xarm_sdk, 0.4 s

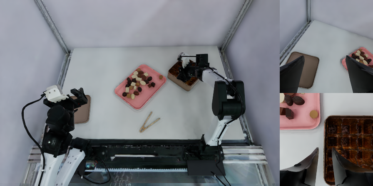R 449 -221 98, 54 59 -61, 74 -67 1, 25. L 214 328 304, 97 24 -6, 24 -95 21, 90. Camera -171 -3 957, 50 3 -87, 0 -100 -3
right.set_servo_cartesian([449.1, -220.9, 98.1, 179.4, -52.7, 48.4])
right.set_gripper_position(238)
left.set_servo_cartesian([213.7, 328.5, 303.7, 104.9, -77.5, 89.2])
left.set_gripper_position(850)

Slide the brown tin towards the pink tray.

right.set_servo_cartesian([446.1, -219.1, 75.8, 181.5, -50.9, 45.7])
right.set_gripper_position(0)
left.set_servo_cartesian([213.7, 328.5, 303.8, 104.8, -77.5, 89.3])
